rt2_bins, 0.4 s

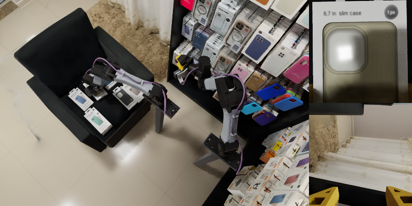R 227 277 375, -1 96 -28, -1 28 96, 45. L -145 684 34, -5 43 -90, 99 -12 -11, 85. Camera -346 -40 1473, 26 22 -94, 65 -76 0

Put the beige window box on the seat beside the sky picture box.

0 128 128 128 128 128 128 130 128 132 121 129 129 128 51
